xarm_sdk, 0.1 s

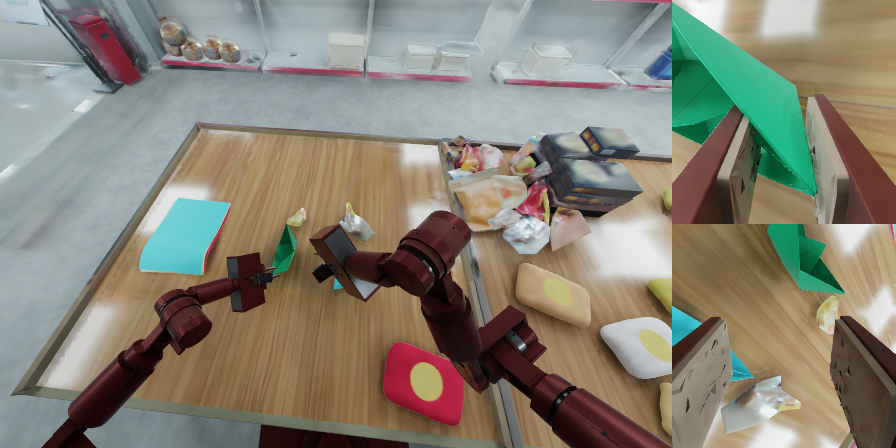R 485 18 251, 42 38 -82, 61 55 57, 36. L 522 178 67, 49 -50 -72, -86 -11 -50, 15. Base. Head 0 58. Camera 272 1 744, 53 -2 -85, -2 -100 1
right.set_servo_cartesian([484.6, 18.0, 250.8, 145.2, 0.0, 131.9])
right.set_gripper_position(408)
left.set_servo_cartesian([521.6, 178.2, 66.6, -144.9, -28.8, -101.4])
left.set_gripper_position(171)
base.move(0.0, 0.0, 0.0)
head.move(-0.1, 58.1)

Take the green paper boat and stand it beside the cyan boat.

right.set_servo_cartesian([484.5, 17.9, 250.7, 145.2, 0.0, 131.9])
left.set_servo_cartesian([520.3, 180.4, 58.0, -145.1, -28.8, -102.1])
left.set_gripper_position(146)
head.move(0.0, 58.0)
